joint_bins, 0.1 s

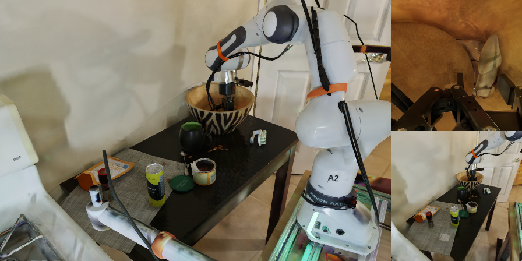R joints -44 42 11 -90 -3 115 -76, 509 -342 68, -21 24 -95, -63 71 31, 48. Camera -83 789 778, 48 -71 -52, -83 -56 -1

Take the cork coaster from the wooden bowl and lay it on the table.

128 128 128 128 128 128 128 139
